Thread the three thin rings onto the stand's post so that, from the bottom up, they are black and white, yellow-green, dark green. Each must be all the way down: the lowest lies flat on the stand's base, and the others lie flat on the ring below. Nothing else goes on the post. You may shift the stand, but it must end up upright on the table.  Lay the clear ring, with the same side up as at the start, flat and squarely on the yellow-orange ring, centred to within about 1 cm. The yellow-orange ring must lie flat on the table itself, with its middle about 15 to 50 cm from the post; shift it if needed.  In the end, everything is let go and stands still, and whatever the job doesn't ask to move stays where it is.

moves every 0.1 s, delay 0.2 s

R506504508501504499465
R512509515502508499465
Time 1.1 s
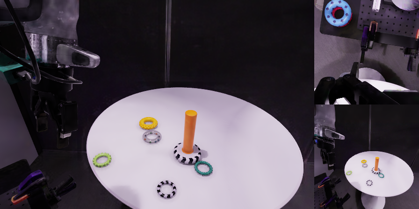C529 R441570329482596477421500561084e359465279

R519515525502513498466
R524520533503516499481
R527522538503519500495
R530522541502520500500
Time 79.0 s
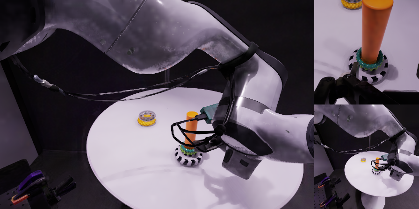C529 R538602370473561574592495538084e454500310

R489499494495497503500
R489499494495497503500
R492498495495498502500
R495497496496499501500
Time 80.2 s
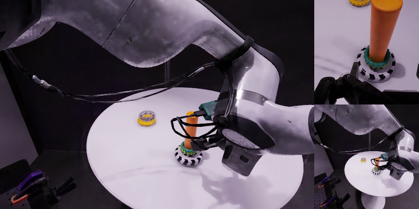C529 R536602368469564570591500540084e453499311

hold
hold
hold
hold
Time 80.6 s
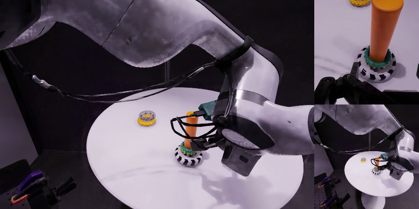C529 R535602368469564570591500540084e453499311

hold
hold
hold
hold
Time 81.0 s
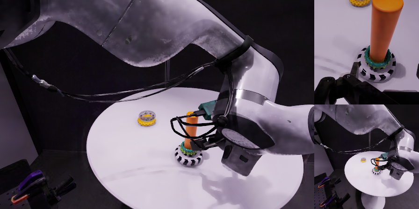C529 R535602368469564570591500540084e453499311

hold
hold
hold
hold
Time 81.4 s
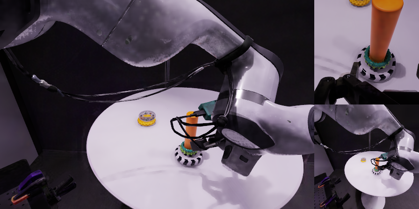C529 R536602368470565570591499540084e453499311

done
